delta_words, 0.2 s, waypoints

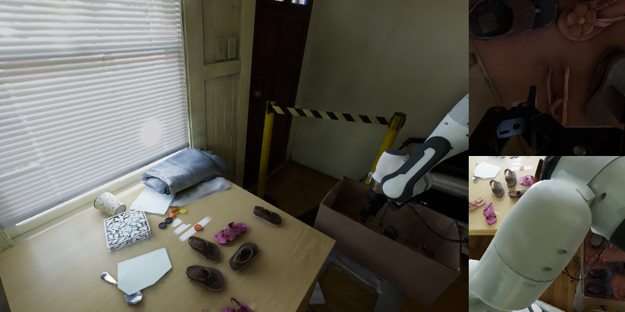R 628 755 733, 2 100 -2, -86 1 -51, 74. Camera 754, 2 52 85, 100 -3 0

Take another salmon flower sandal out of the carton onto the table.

R left 4 down 14 away 15 cw 1 tipleft 1 close 1
